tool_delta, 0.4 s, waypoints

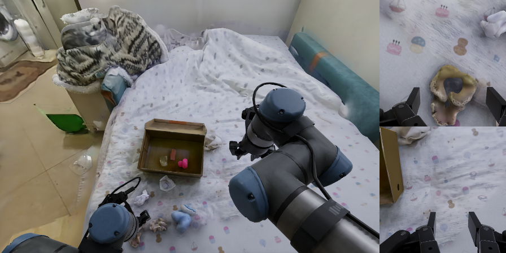R 193 521 353, 3 97 26, 99 0 -13, 41. L -203 709 176, -11 97 20, 81 -3 59, 79. Camera 987, 0 72 69, 100 0 0

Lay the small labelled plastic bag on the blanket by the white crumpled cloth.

R500500500500500500499 L501501485500500500499
